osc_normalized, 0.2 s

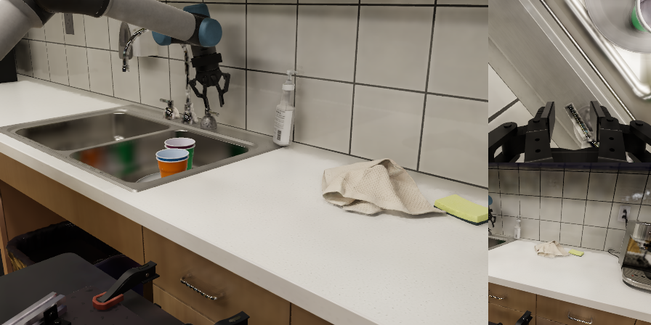R 829 98 102, 13 -11 -99, -78 61 -17, 34. Camera -258 -1106 429, 68 67 -31, 70 -71 0

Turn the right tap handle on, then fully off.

[-0.198, -0.102, 0.224, 0.002, 0.008, -0.001, -0.74]
